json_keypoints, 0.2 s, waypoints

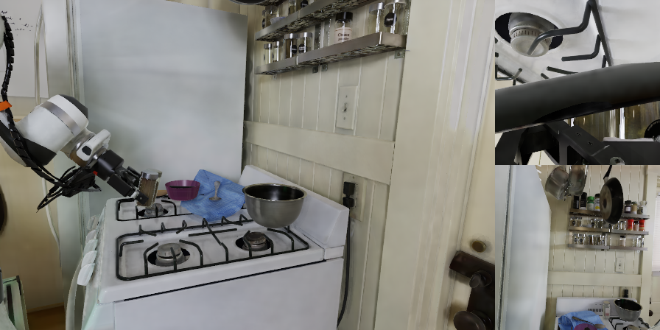R 382 116 117, 63 -46 -62, 56 83 -4, 85. Camera 74 -656 361, 63 75 -18, 77 -64 4
{"arm": {"points": [305.7, 170.9, 191.9, 352.7, 72.4, 119.7, 411.0, 159.0, 115.2]}}

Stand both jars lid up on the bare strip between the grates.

{"arm": {"points": [292.9, 203.2, 185.0, 359.4, 115.5, 127.2, 397.2, 168.0, 127.3]}}
